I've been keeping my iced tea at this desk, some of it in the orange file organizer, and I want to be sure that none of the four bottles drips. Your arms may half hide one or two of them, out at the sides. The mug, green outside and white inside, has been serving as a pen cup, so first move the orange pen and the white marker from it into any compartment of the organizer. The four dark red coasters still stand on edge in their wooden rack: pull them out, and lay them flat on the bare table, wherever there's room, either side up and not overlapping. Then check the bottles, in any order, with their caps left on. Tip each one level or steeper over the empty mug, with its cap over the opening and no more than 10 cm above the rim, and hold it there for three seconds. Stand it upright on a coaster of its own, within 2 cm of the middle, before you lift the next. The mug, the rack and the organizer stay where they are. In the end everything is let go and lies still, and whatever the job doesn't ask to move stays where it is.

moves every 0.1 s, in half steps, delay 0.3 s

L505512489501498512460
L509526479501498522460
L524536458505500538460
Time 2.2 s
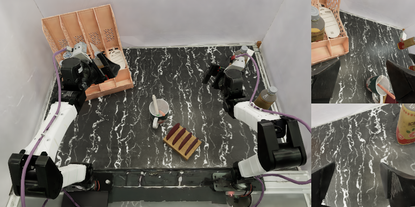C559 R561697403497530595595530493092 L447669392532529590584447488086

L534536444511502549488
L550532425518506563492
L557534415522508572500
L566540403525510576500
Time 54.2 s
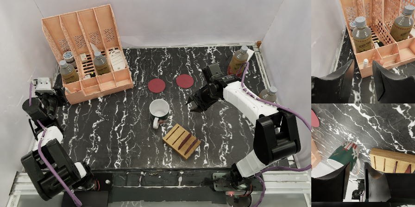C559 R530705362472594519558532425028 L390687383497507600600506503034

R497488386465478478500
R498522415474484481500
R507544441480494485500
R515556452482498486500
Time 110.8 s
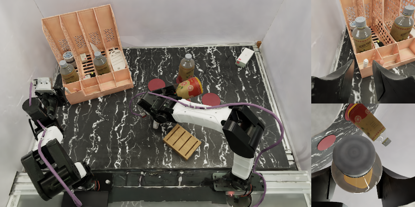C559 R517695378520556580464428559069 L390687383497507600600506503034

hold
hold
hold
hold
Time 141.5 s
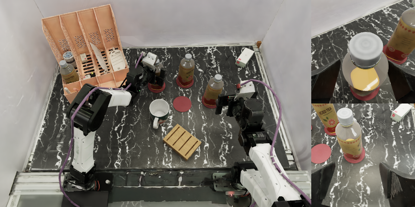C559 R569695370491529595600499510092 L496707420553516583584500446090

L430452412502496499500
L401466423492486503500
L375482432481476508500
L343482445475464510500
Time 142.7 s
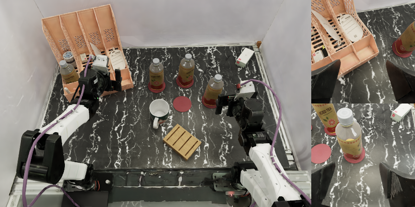C559 R569695370491529595600499510092 L433686399510532594599500489090

L333502487480448502500
L364518502482458498500
L389538513482464496500
L429558524485476493500
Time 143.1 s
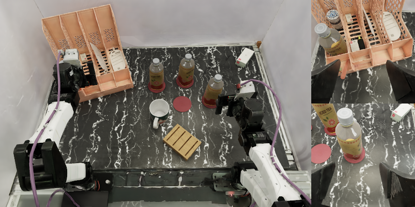C559 R569695370491529595600499510092 L405682398483538591598501518090

L454562533490482493500
L477564529491488494500
L483558527494492495500
L488528518499494498500
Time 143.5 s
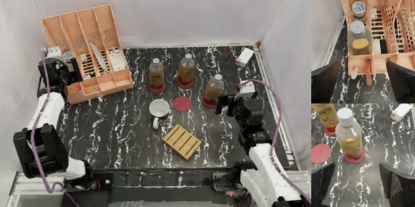C559 R569695370491529595600499510092 L393693401475548584596501528090

L489502513504494499500
L491484509508494501500
L493478507508494501500
L493480505508494501500
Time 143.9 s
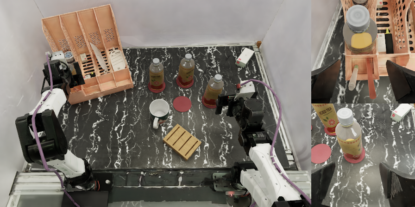C559 R569695370491529595600499510092 L393701403475553581596501529090

L493482505507494500500
L495484503506496501500
L496486501506496501500
L497488500
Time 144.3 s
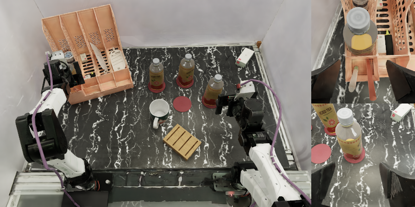C559 R569695370491529595600499510092 L392700404475552582596500529090

L497492500
L500494497
L500496497
L502496496
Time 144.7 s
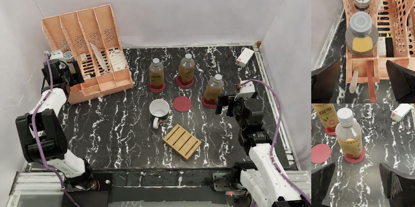C559 R569695370491529595600499510092 L391699405473550582595500531090

L502498496
L502502496
L502506496
L502508499
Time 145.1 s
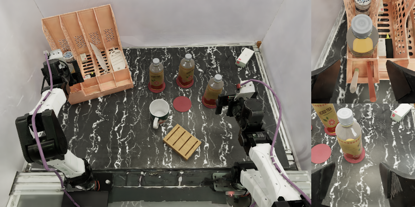C559 R569695370491529595600499510092 L391697405473549583595500531090

L502508499
L502508499
L496514518
L490522537501502502500
L482534557
L477542571
L477536568500502500500
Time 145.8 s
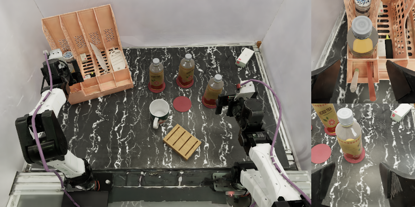C559 R569695370491529595600499510092 L391698405473549583595500531090

L478528565
L481520556
L483520549501502502500
L489516533
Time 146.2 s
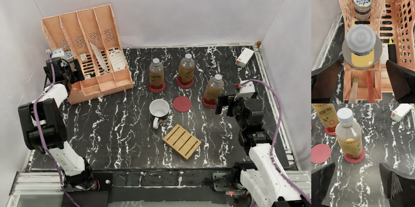C559 R569695370491529595600499510092 L388705414472550582595500532090

L493510525
L496506515
L496504515
L497506512
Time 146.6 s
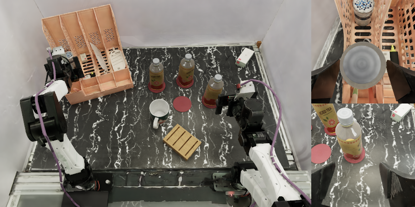C559 R569695370491529595600499510092 L387707418472550582595500532090

L497506512
L497508510500502500460
L499506506498502501460
L500504503500502500460
